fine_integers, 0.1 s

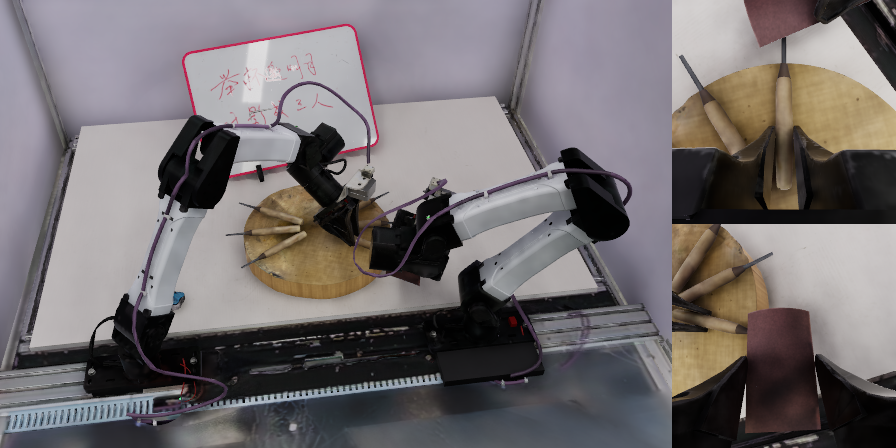R 145 -195 90, 83 -12 -55, -32 -90 -29, 66. L 234 -104 64, -45 -64 -63, -82 57 1, 15. Camera -739 62 1041, 72 -10 -69, -13 -99 0
14518,-19500,8986,-26024,6505,-14327,6625,23363,-10418,6441,10754,-20320,4969,1513

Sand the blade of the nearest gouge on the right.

14523,-19482,9017,-26001,6510,-14318,4638,22718,-9246,3753,11298,-20586,3992,0
